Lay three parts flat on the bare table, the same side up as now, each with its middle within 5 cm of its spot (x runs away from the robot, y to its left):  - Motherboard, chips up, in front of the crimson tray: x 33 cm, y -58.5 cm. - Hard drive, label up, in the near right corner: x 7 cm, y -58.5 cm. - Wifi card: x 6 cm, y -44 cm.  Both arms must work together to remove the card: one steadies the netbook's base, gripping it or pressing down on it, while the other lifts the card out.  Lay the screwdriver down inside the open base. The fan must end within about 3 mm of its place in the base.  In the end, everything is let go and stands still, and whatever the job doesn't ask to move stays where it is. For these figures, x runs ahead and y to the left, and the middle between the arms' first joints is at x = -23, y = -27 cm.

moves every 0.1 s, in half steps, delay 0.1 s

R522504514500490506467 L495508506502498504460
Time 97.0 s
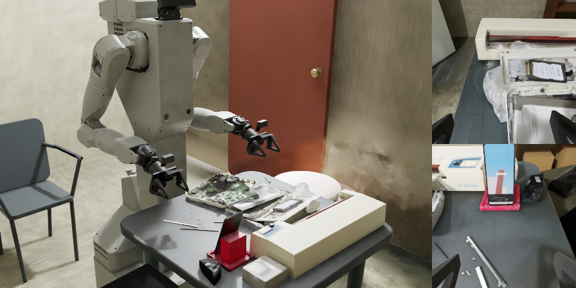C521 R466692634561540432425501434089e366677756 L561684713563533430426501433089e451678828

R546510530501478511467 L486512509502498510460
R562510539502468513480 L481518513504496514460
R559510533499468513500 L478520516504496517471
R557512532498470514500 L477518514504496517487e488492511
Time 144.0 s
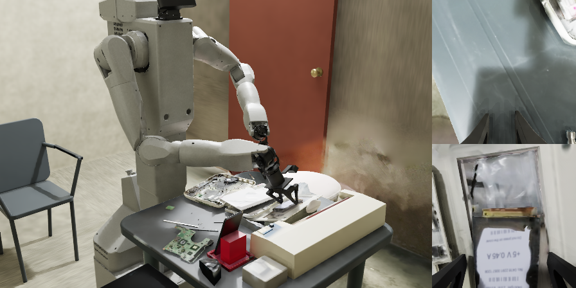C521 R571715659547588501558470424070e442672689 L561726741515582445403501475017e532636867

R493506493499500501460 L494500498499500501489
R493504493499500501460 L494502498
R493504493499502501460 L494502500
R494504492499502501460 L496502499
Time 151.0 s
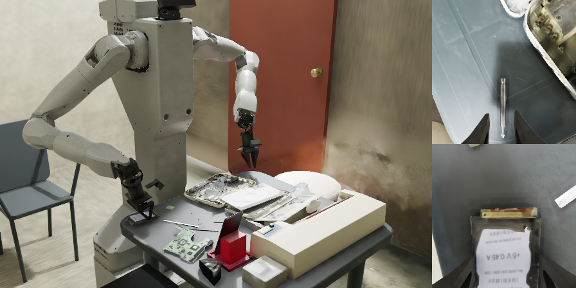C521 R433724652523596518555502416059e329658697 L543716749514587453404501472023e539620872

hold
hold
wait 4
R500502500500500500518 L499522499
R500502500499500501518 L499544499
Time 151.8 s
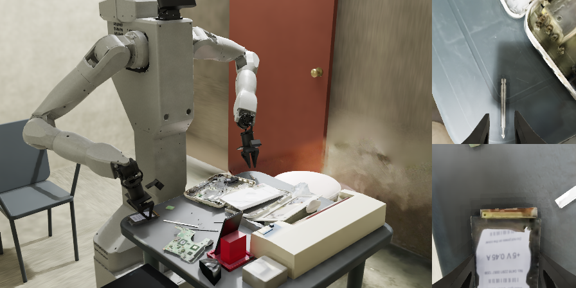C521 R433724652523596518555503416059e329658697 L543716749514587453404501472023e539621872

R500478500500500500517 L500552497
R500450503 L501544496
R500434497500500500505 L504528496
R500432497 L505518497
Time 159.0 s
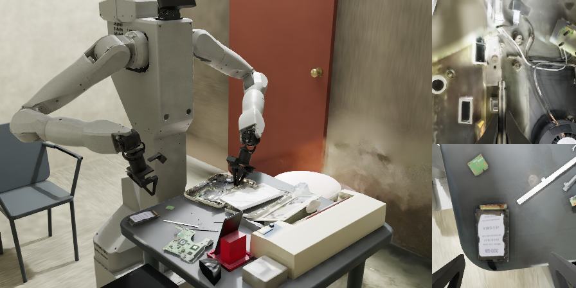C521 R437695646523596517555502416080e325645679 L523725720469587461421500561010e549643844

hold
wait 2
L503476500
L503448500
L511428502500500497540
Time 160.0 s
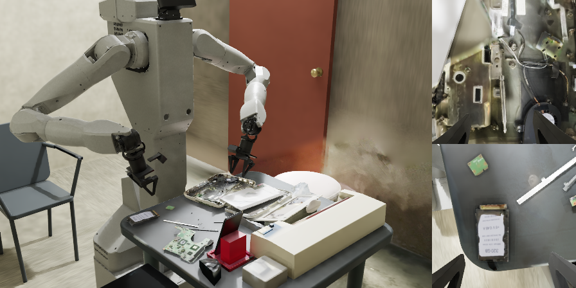C521 R437695646523596517555502416080e325645679 L525711722470587461421500561064e553635848

L550436522501500499510
L545440524
L544442523
L529462512
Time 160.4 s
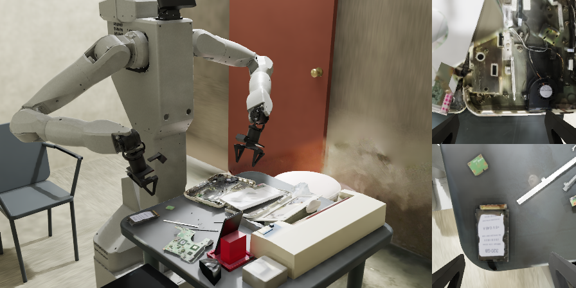C521 R437695646523596517555502416080e325645679 L534701726470587461420500560079e557624852

L513480506
L499490499
L496492499
L497490497
L499490499
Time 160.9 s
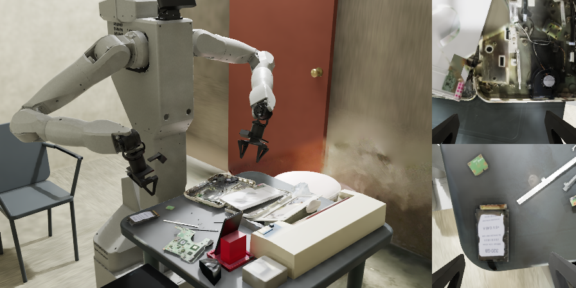C521 R437695646523596517555502416080e325645679 L537698727471587461420501560079e558619853

L501494499
hold
hold
hold
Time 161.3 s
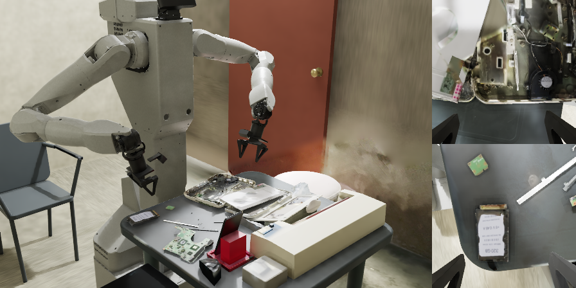C521 R437695646523596517555502416080e325645679 L536697728471587461421500561079e558619853

hold
hold
hold
hold
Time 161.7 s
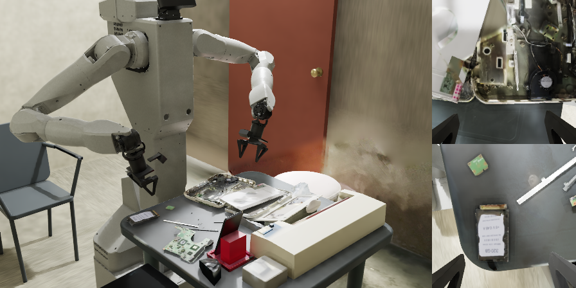C521 R437695646523596517555502416080e325645679 L536697728471587461421500561079e558619853

hold
hold
hold
hold
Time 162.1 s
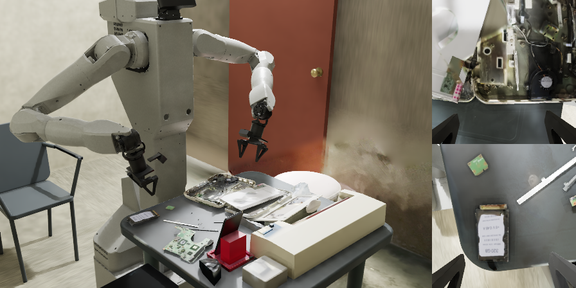C521 R437695646523596517555502416080e325645679 L536697727471587461421500561079e558619853

hold
hold
hold
hold
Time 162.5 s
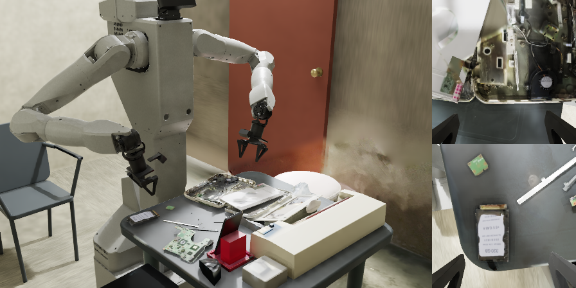C521 R437695646523596517555502416080e325645679 L536697728471587461421500561079e558619853

done
